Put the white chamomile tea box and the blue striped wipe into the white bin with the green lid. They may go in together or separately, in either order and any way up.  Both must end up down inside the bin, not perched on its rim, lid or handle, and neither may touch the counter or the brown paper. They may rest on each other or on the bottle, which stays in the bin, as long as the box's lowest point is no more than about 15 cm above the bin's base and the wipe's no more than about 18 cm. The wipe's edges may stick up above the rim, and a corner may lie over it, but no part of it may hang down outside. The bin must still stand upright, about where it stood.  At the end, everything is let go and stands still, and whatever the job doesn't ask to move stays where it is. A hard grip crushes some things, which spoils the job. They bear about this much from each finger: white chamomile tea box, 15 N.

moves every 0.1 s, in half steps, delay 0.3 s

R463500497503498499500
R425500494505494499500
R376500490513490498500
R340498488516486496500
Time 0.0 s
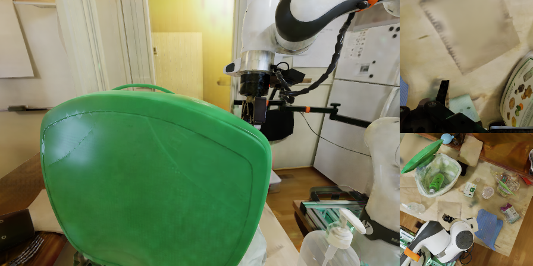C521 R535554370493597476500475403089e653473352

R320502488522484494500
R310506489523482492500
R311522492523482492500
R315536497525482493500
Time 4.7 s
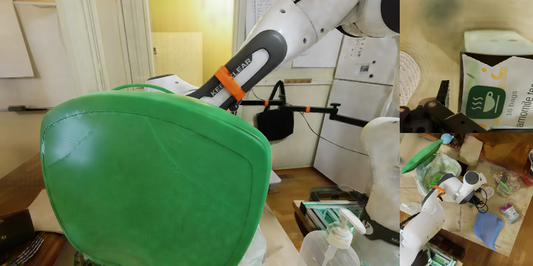C521 R479599365500600500520500402089e584479347

hold
hold
hold
hold
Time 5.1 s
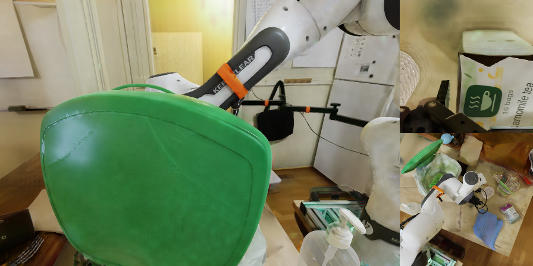C521 R479598365500600499520499402089e585478347

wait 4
R500502500501500498471
R500502500501500498471
R499502502501500498475
R499502502501500498485
R501504503501500498492
R502506501
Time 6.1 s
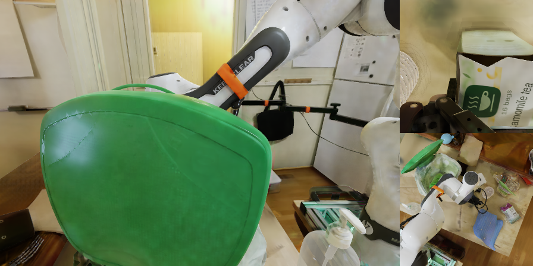C521 R479598365500600499520499402072e585478347

R502506501
R502506501
R502506501
R502504501
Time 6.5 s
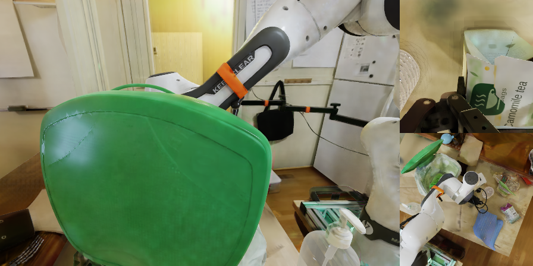C521 R479598365500600499520500402060e585478347

R502504501
R502504501
R502464501
R502422501
R502372501502492501500
R497326505502482504500
R499296509503468506500
R503286511502458508500
R505290512504446509500
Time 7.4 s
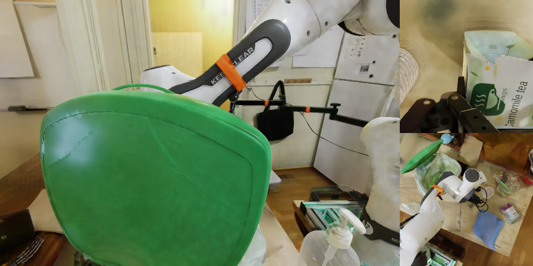C521 R479591364503600499522499402060e587477347

R506298510504440509500
R506302510504434509500
R504306509507430508500
R513326478507430508500
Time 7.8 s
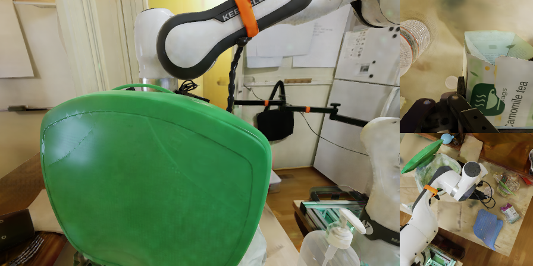C521 R479564364501600499542499409060e595473348

R523344444507428508500
R538406402507432508500
R549460376507434508500
R555502373507442508500
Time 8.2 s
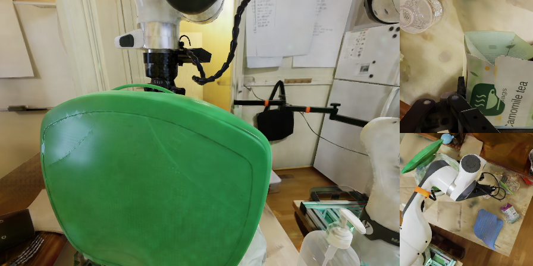C521 R480539362498600499570501429060e601471348

R560526380505450507500
R553526404503462511500
R545520422502472513500
R530506460502482513500
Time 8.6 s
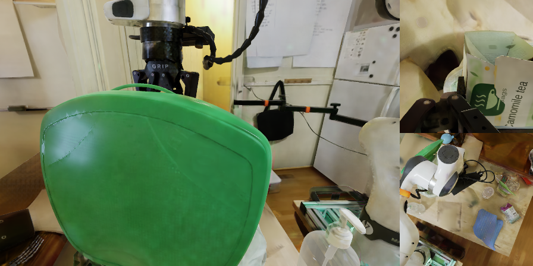C521 R485533342498600500589501455060e606470346

R520494486502490513500
R510486506502494513500
R504482514502496513500
R502480513502498513500
